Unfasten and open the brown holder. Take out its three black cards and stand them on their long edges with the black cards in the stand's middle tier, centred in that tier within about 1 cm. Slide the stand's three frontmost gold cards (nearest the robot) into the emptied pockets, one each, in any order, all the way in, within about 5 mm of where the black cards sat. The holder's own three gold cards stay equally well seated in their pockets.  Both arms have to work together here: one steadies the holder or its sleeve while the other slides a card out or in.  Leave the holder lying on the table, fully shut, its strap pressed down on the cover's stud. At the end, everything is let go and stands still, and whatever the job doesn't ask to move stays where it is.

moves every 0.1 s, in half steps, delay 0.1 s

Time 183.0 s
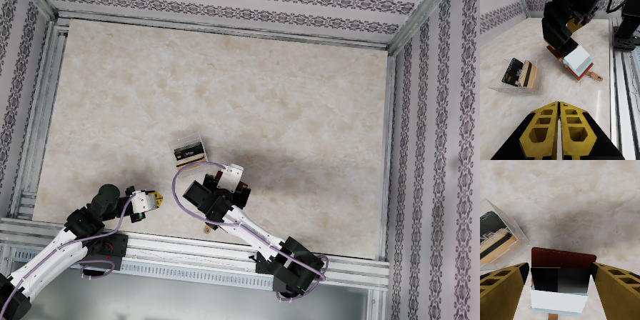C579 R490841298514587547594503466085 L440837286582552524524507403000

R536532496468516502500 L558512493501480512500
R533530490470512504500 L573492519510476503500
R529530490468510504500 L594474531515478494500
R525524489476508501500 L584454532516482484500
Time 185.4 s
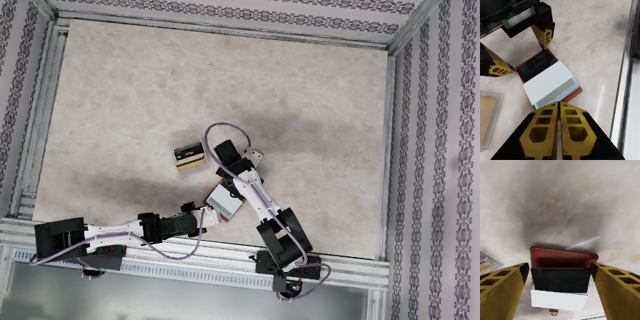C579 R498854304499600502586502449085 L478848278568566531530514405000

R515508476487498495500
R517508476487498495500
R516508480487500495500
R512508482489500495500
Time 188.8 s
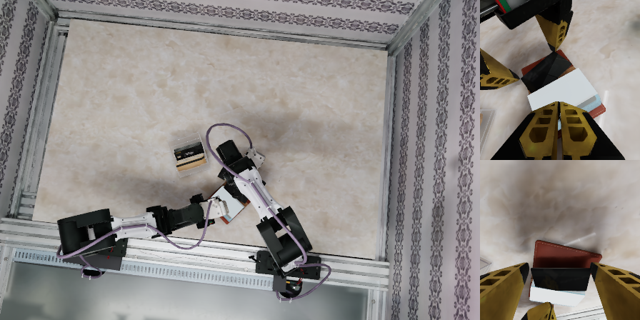C579 R500855301500600496586498450085 L484854285572562532530514406000

L486520498497500508500
L486520498497500508500
L486520498497500508500
L488518497499500508500
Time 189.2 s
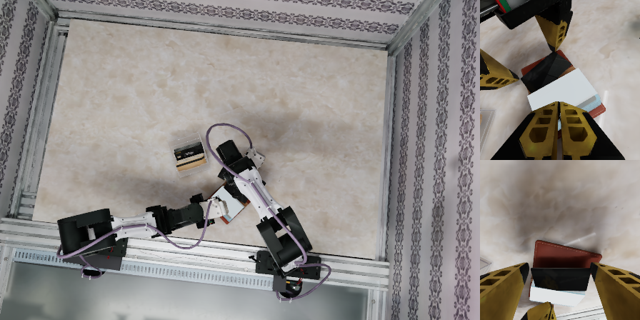C579 R500855301500600496586498450085 L484854285572562531530513405000

L488518497499500508500
L488522497499500508500
L488526497499500508500
R505502505 L488526497499498510500
R509502511 L488526497497498510500
R514502516 L488524497497500510500
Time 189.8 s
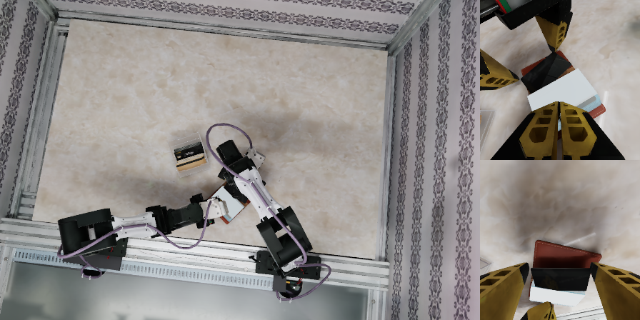C579 R500855301500600496586498450085 L484854285573561531530513405000

R519502520 L487522495497500508500
R521502524 L487522495497500510500
R523502527 L485522496497500510500
R519500526 L487522495497500510500
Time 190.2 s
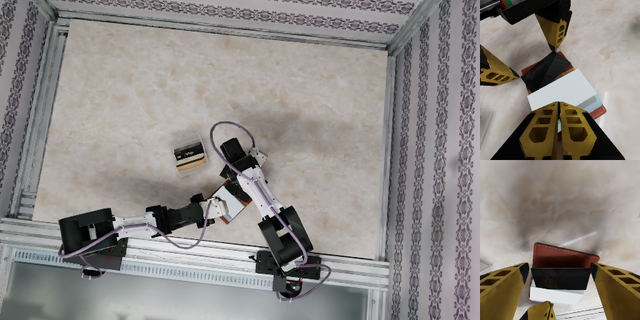C579 R501855302498600495586500449085 L484854285573561532530513405000

R515500526503496496500 L485522496497500510500
R514500529503496496500 L485522496497500510500
R514500529503498496500 L485522496497500510500
R509500527 L485522496497500510500
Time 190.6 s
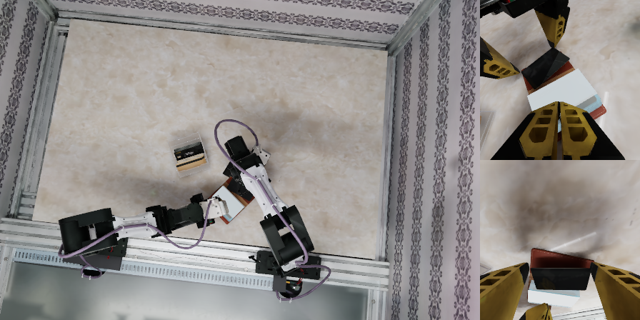C579 R504855303498600495586500449085 L484854285573561532530513405000

R505500526 L485522496497500510500
R503500524 L485522496497500510500
R503502524 L485522496497500510500
R505502522 L485522496497500510500
R505502522 L485522496497500510500
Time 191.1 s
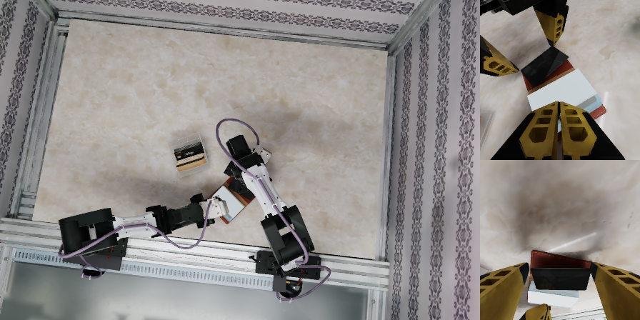C579 R504855304497600495586500449085 L484854285573561532530513405000

R504502518 L485522496497500510500
R503500512 L485522496497500510500
R503500506 L485522496497500510500
L485522496497500510500
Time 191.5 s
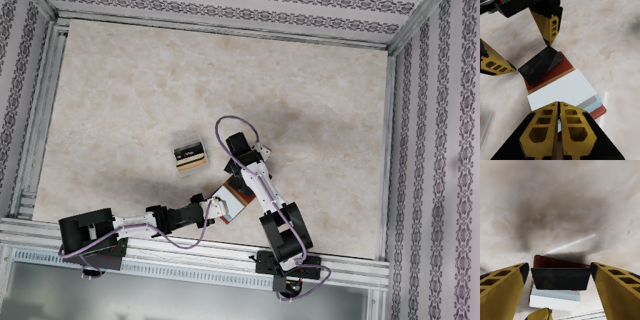C579 R504855306499600496586499450085 L484854285573561532530513405000

L485522496497500510500
L485522496497500510500
L485522496497500510500
R500478502508492499500 L482496498497500510500
R500456502518486498500 L480468498497500510500
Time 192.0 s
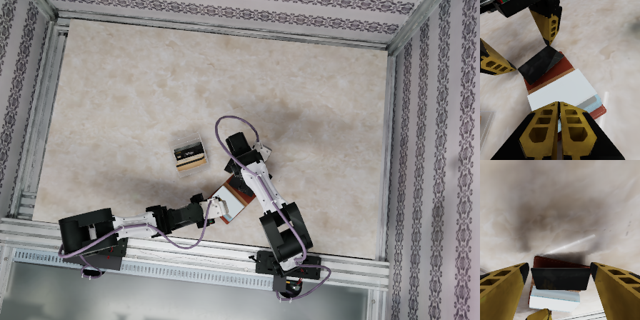C579 R505855306500600497587498450085 L484854285573561532530513405000

R496438502526478497500 L462448499497500508500
R494422503534476498500 L452428500
R484434500532474498500 L444418503499500490500
R477456495530474496500 L446412502501502476500
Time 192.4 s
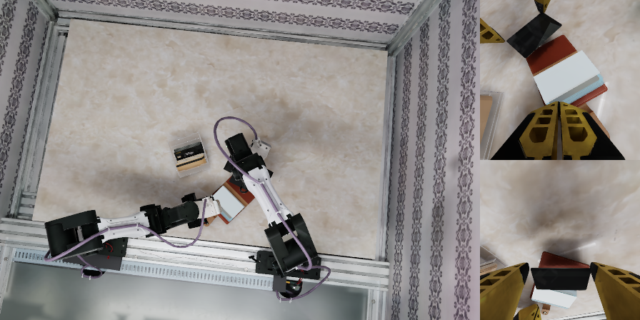C579 R504847308500600509590504457085 L475854285565570530529514405000

R475476495526476495500 L446416502502504469500
R472478501528476497500 L452416502504506467500
R465470512534478500500 L456410503504506463500
R464466518536478502500 L460408503505506461500
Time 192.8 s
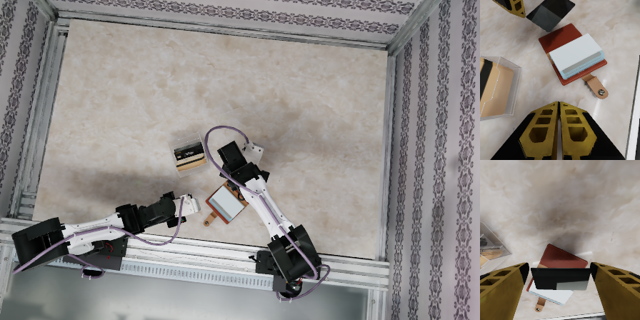C579 R502844306503598517595503469085 L460850286566570529531510406000

R460464519539478503500 L456410503506508463500
R460464521539478503500 L454414500506510465500
R460464519539478503500 L449418498506510467500
R458460521541476503500 L451434510506512469500
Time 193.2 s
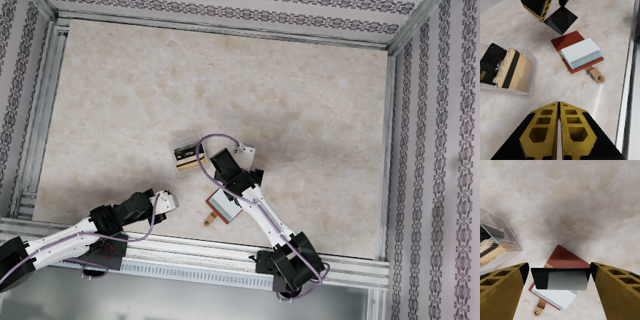C579 R497841307502595530598504480085 L447844287572563530534506406000

R455456524543476505500 L453452526505514473500
R458458523539478505500 L467462526505516477500
R454458522539478505500 L482468530509520475500
R452460520539478505500 L491468539515524474500
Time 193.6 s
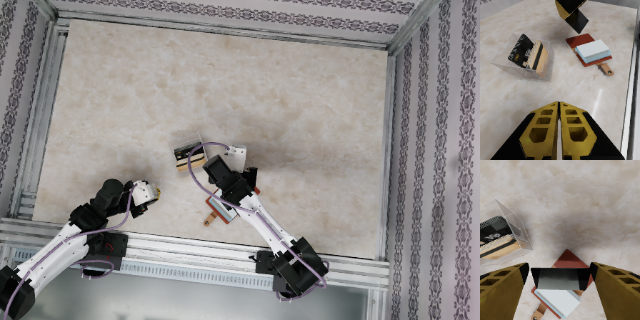C579 R493838308499591542600504492085 L435843293574559532539500408000

R448462516539478505500 L491472556517522474500
R437464514541478507500 L493462573527522471500
R429464513541478509500 L498448583536524467500
R423464509542478511500 L500438597543522469500
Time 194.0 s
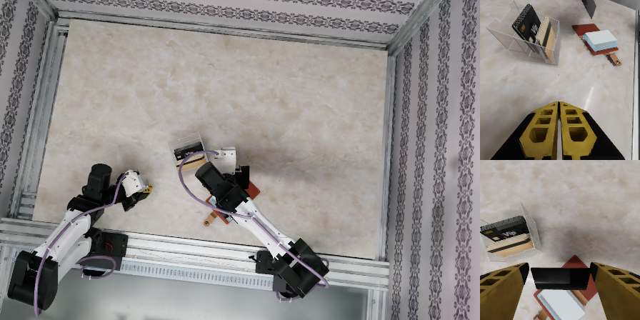C579 R486837308496585552600502505085 L427853298576561523539485409000

R419464510544478511500 L513422587549520474500
R419468510541480509500 L521416570552520478500
R425474511539482509500 L524420549548518482500
R445480513529488509500 L521430544541512485500
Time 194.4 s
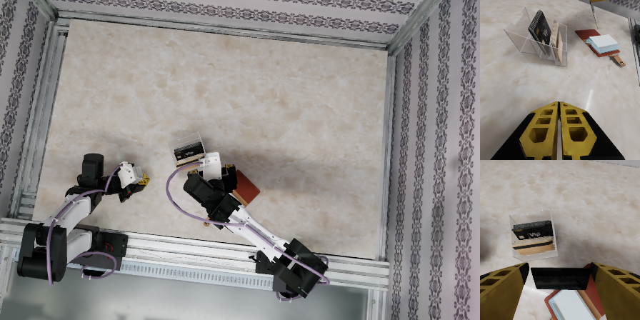C579 R476835307488576563598501518085 L425853304581555521534486407000

R455482509527490509500 L519434544537508488500
R459480507525490509500 L517436544535508488500
R456482503523490509500 L515442539531506490500
R458486503521490510500 L512456529523504493500
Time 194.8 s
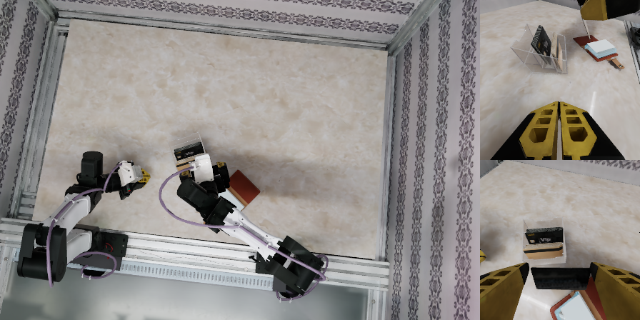C579 R470834307485571569597498523085 L427849307583550523531492405000

R462486503519492510500 L506474513514502496500
R464486502517492510500 L503490506
R466486500517492510500
R466486500517492510500
